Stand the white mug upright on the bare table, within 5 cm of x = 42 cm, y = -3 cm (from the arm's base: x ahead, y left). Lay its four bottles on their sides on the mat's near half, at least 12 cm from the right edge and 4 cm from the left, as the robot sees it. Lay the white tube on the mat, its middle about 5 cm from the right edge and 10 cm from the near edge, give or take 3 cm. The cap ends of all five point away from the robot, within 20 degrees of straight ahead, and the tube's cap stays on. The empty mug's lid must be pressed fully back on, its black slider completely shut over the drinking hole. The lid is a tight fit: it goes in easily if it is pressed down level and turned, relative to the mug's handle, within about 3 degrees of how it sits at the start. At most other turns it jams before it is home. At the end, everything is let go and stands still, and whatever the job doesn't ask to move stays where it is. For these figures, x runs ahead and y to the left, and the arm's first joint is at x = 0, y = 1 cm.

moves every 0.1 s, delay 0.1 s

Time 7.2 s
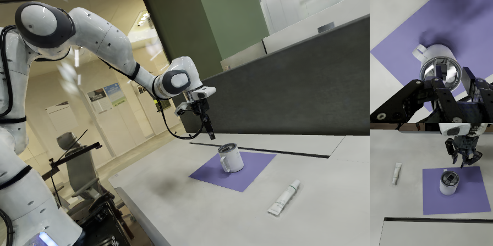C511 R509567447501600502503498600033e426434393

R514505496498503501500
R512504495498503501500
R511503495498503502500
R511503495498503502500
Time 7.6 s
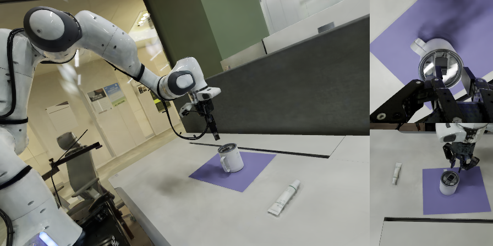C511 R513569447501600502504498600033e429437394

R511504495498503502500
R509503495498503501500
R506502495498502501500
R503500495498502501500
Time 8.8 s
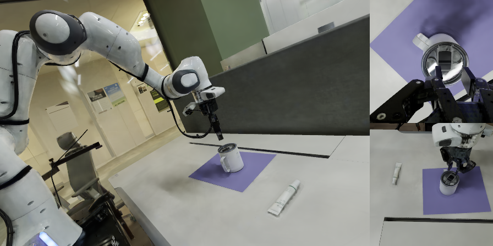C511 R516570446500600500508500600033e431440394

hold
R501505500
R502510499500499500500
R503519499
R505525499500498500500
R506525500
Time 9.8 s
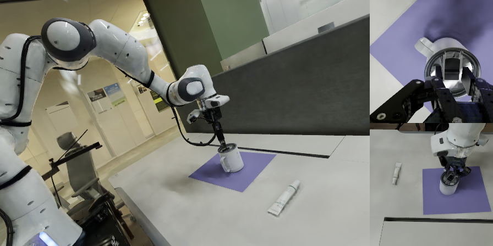C511 R516580444497600498507503600033e435446395

R507511504502497497500
R506511504502497497500
R506510504502497497500
R505508504502497498500
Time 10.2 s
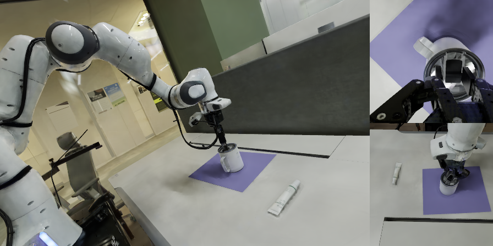C511 R516583444498600498507503600033e436448396

R505507504502497498500
R505505504502497497500
R505505503502497498500
R504505503502497498500
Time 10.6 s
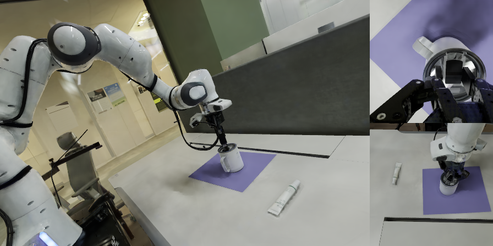C511 R516583445498600498507502600033e436448396

R504505503502497498500
R504505503502497498500
R504505503502497498500
R504505503502498498500
R502505502
R501505501
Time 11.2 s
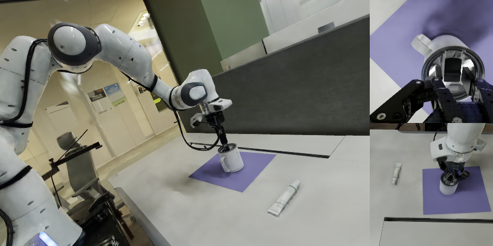C511 R517583445499600499505501600033e436449396

R500505501
R499505500
R499505500
R499505500
R498505500
R498505500
R498505500
R498505500
R498503500
R498501500
R498501500501500500467
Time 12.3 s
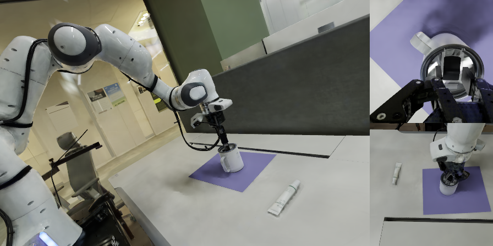C511 R518584445500600499504501600033e436449396

R498501500501500500467
R498501500501500500470
R496502499500501501478
R496502499500501501479
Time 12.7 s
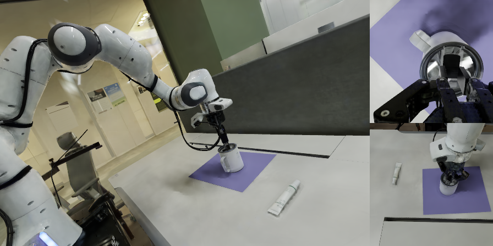C511 R519583446501600500504500600022e436448396

R495502499500501501479
R495502499
R495502499
R495502499
R495502499
R495501499
R495500499
R495497499
R495494499
R495486499
R495478499
R495468499
R495457499
R495453499
R493452498
R490461497
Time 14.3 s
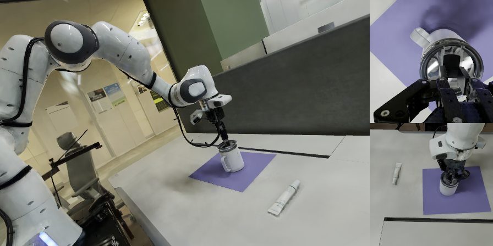C511 R521577447502600501504499600022e435446395

R487472496499500503490
R486480495499500503490
R486484495499500504490
R487484496499500503490
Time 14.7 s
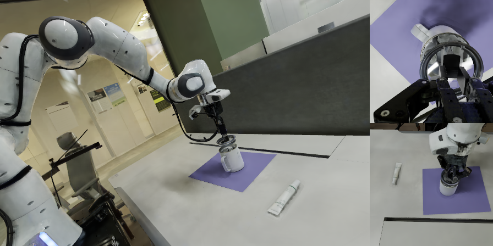C511 R520574446502600501504499600022e433444395

R488483496499500503490
R490483497
R492487498
R495493499
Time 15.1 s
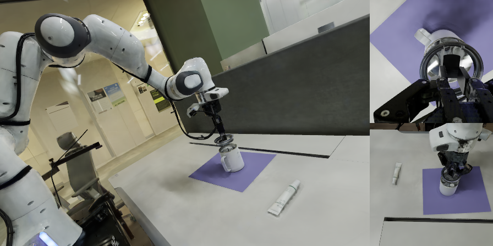C511 R518570445500600500504500600022e432442394

R497499500
R499503501
R501504501
R502503502
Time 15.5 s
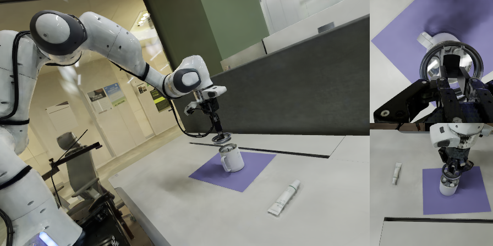C511 R517569445500600499504501600022e431440394

R503502502
R503502502
R504502502
R504502501
R504502501
R504502501
R499502494501501500490
R495502487501502500490
R487503475501504499490
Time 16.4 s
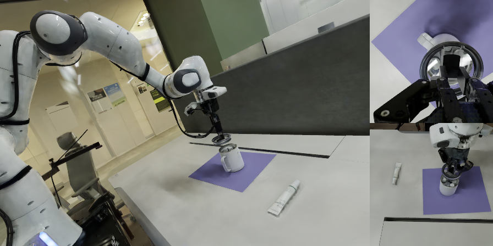C511 R517570444499600499505501600022e431440393

R479503466500505499490
R473500461500505499490
R469496457500506499490
R467493455500506498490
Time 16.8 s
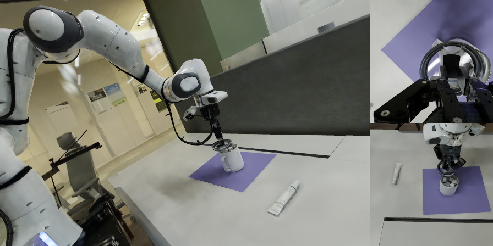C511 R513574435498600500510500600022e430437390

R466492452500507498490
R472492462500505498490
R471494462500505498490
R471496461500505498490
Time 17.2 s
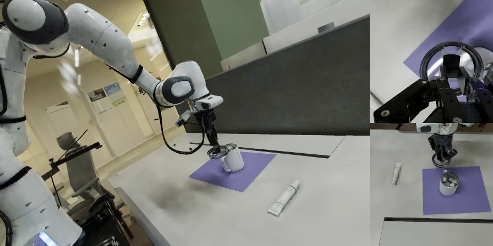C511 R506574424498600500516500599022e427432386

R469498457500505498490
R475497465500504498490
R476502466500504498490
R476506466500504498490
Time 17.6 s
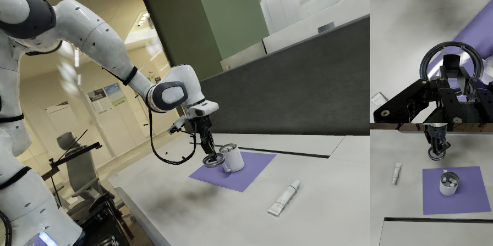C511 R500576413498600500521501598022e425428383

R474512463500505498490
R479508470500503498490
R479511470500503497490
R480514470500504497490
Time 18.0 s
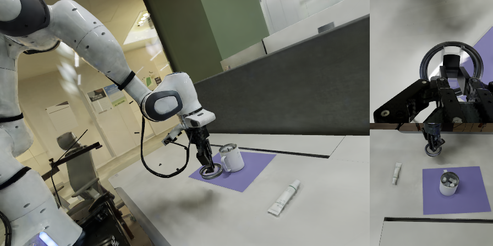C511 R494581404498600500525501597022e425428380

R478519467500504498490
R482516473500503498490
R483519472500503498490
R483522471500504498490
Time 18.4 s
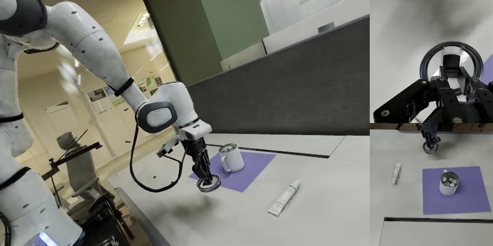C511 R489587396498600500529501596022e426429378

R481526467500504498490
R485520473500503498490
R487521476
R490521481500502498490
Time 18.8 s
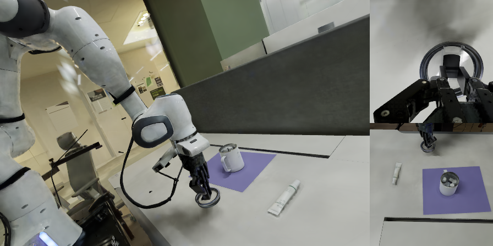C511 R484594388498600500533500595022e430432376

R492521484
R493519485
R495513489
R498511492
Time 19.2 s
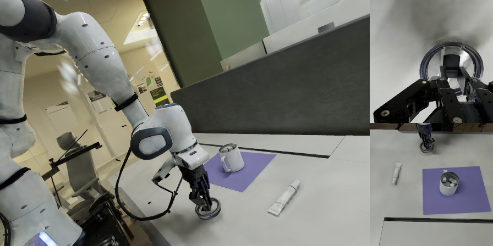C511 R481600385498600501534500594022e433435375

R500509494499500498490
R501509495
R502509495
R503510495
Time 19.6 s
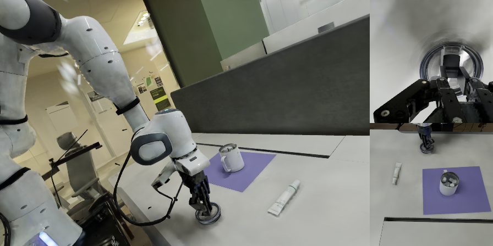C511 R480603384498600501534500594022e435438375

R504508496
R504508496
R504508496
R504505496
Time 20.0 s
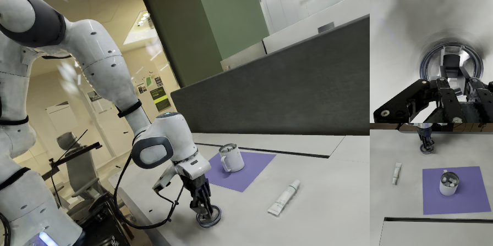C511 R480606384498600501534500594022e436439375

R504503496
R504503496
R503503496
R503503496
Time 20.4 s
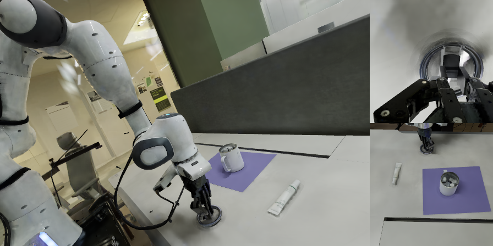C511 R480606384499600501535500594022e437440375

R502503497
R501502498
R500502499
R499502499
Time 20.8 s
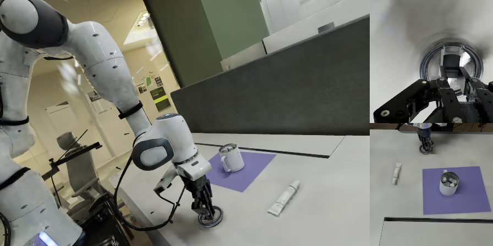C511 R481606383500600500534500594022e437440376

R499502499
R499502499
R499502499
R499502499
R499502499
R499502499
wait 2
R499502499500501500514
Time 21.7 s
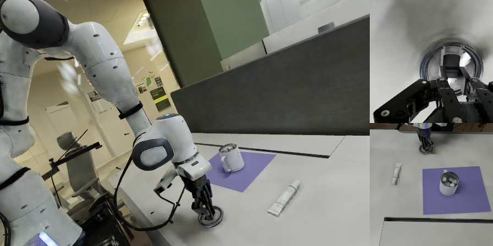C511 R481606383500600500534500594022e437440376

R499502499500501500510
R499502500500501501510
hold
hold
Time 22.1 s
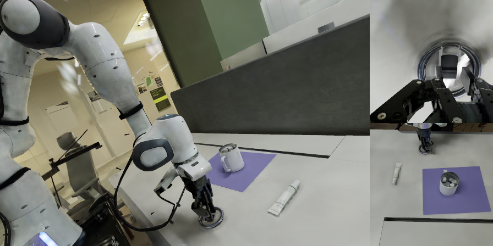C511 R482606383501600500534500594032e437440376

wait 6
R498494500
R498488500
R499474504499501499540
R499461508498501497540
R499450519494503492540
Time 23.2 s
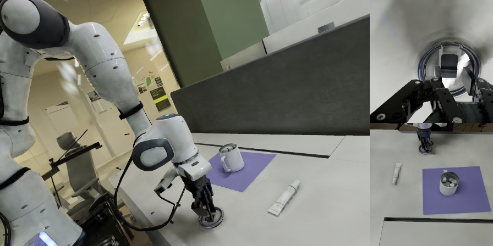C511 R483605383502600499534500594043e435439380

R498443530492505488540
R495444539491507485537
R492454537494506487528
R490460535494507486520
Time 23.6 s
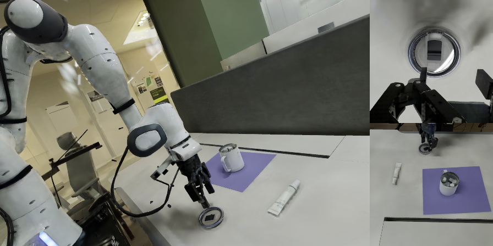C511 R485593391514598489536506593077e424434394

R492469522496506489511
R495470522495507487500
R495475520497506489500
R495475527495507487500
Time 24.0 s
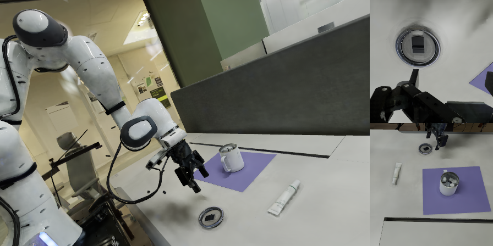C511 R485586398525595481541507591089e410432410

R495482522497506490500
R497485528495507488500
R499489533493508486500
R500492530493507487500
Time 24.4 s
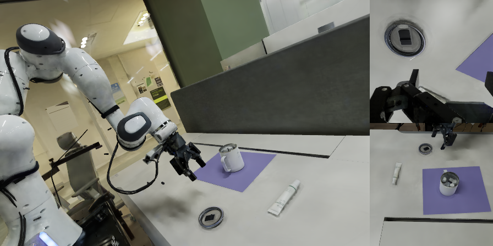C511 R485580407537590475545506589089e395436422

R502498536492507487500
R506502537491508486500
R509503534491509487500
R511503536490509486500
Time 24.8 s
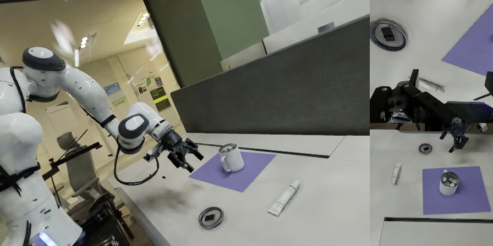C511 R486578420548582468549506587089e377447435

R512504537490509485500
R511504534490508486500
R512504535490508485500
R512504536490509484500
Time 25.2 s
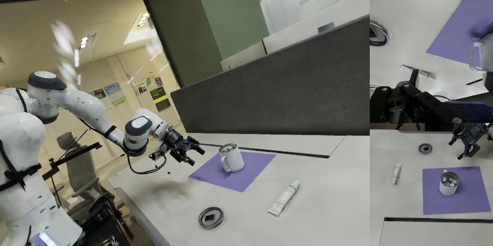C511 R489578433557571459554506584089e363464442

R512503533490509485500
R515505533490509484500
R518506533489509483500
R517505525490508485500
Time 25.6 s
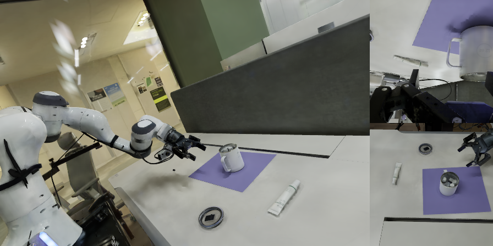C511 R492579446564559450559505581089e356481445

R524510519490508485500
R528512512490508485500
R527512506492508487500e534532503
R528513501493507489500e540522503
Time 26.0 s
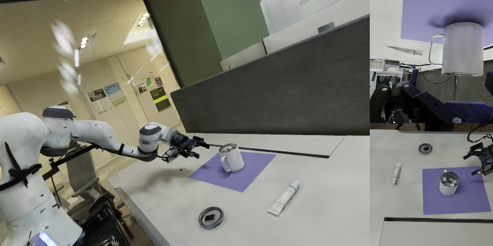C511 R497583453569544443562503578089e358496445

R526512498495507491500
R521511497497507494500
R516509497498507495500e536499502
R512507497499506495500e533494502
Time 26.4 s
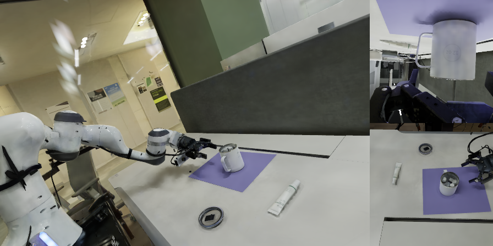C511 R504586454571536440564503577089e365503445

R508505496500506497500
R507504496500506497500
R506503495500507498500
R506503495500506497500e529487501
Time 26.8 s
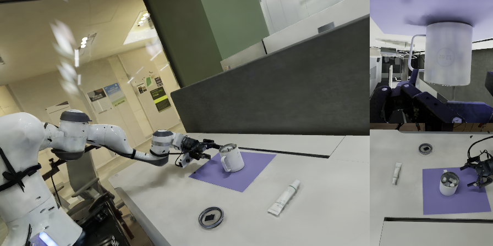C511 R507588455572533438565502576089e371504445

R507504495500506497500e530486501
R505503494501506498500
R502499494502506499500
R499495495502506500500
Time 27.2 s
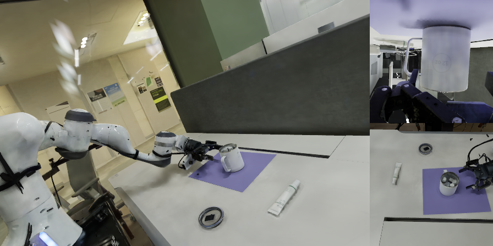C511 R509590455573530438565502576089e375505445

R497495495502506500500
R496495495502506500500
R496495494502506500500
R497496495502505501500
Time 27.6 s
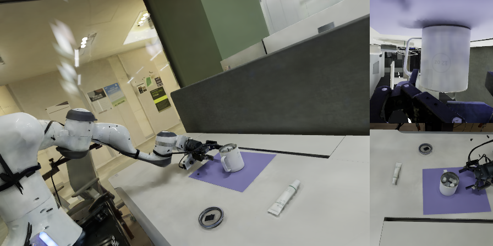C511 R509590454571529436566501575089e376504445

R498496498502503501500
R499497500
R498498500
R498500499
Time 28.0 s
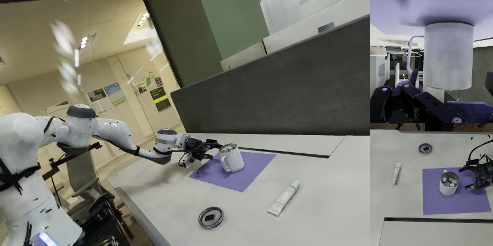C511 R509589454569531435569500573089e378501446

R498502498
R499502498
R500500498
R501499498
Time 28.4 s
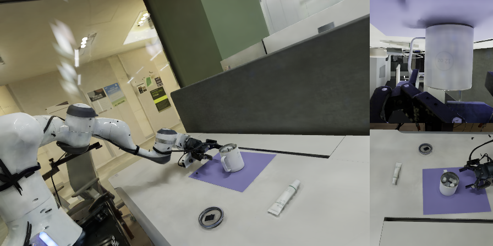C511 R508589454569532435569501573089e379500446

R501498498
R501498499
hold
R501499501
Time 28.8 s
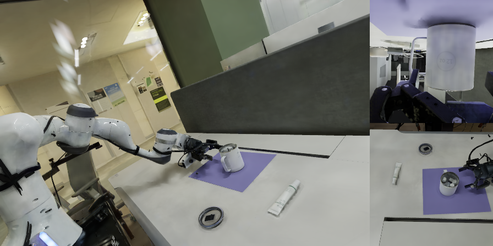C511 R508589453569531434569501572089e378501446

R501499502
R502499501
R502499501
R502499500
hold
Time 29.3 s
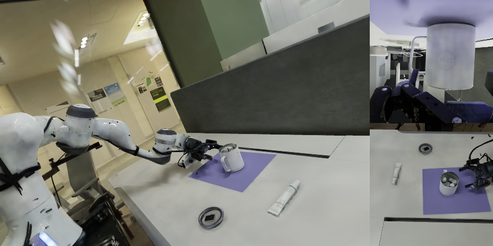C511 R508589454569530434569501573089e378501446

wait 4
R503502500
R505503499
R511505495
R516508493e522495498
R521511489e528494497
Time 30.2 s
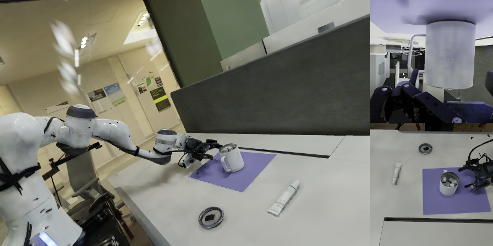C511 R510589453570529435568501573089e379502445

R523513488
R521514489503501503500
R518512492503501503500
R515511494503501503500e527490496
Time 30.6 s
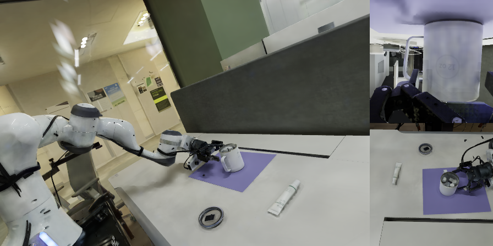C511 R516591447570528435568500573089e384502445

R513511495502500502500e526490496
R508510498503501503500
R507508499503501503500
R506506500503501503500
